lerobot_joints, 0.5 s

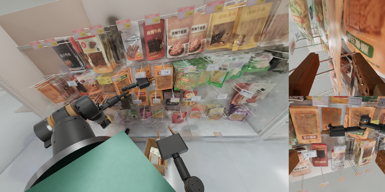R joints 111 -126 43 59 76 -9 -92, 378 270 800, 45 89 5, -89 45 -1, 72. L joints -105 -52 86 -72 36 -43 108, 667 620 911, 88 -46 9, 46 89 1, 30. Base. Head 49 43. Camera 126 40 1356, 45 64 -62, 73 -66 -16
{"right_j1.pos": 110.6, "right_j2.pos": -125.8, "right_j3.pos": 43.4, "right_j4.pos": 59.0, "right_j5.pos": 76.2, "right_j6.pos": -9.2, "right_j7.pos": -92.5, "right_grip.pos": 100, "left_j1.pos": -105.4, "left_j2.pos": -52.2, "left_j3.pos": 86.1, "left_j4.pos": -72.3, "left_j5.pos": 35.8, "left_j6.pos": -43.3, "left_j7.pos": 107.7, "left_grip.pos": 42, "forward.pos": 0.0, "left.pos": 0.0, "turn_left.pos": 0.0, "pan.pos": 48.7, "tilt.pos": 43.1}

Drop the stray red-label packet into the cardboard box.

{"right_j1.pos": 110.6, "right_j2.pos": -125.8, "right_j3.pos": 43.4, "right_j4.pos": 59.0, "right_j5.pos": 76.2, "right_j6.pos": -9.2, "right_j7.pos": -92.5, "right_grip.pos": 100, "left_j1.pos": -107.6, "left_j2.pos": -52.8, "left_j3.pos": 87.9, "left_j4.pos": -71.2, "left_j5.pos": 36.2, "left_j6.pos": -42.4, "left_j7.pos": 107.8, "left_grip.pos": 42, "forward.pos": 0.0, "left.pos": 0.0, "turn_left.pos": 0.0, "pan.pos": 48.7, "tilt.pos": 43.1}
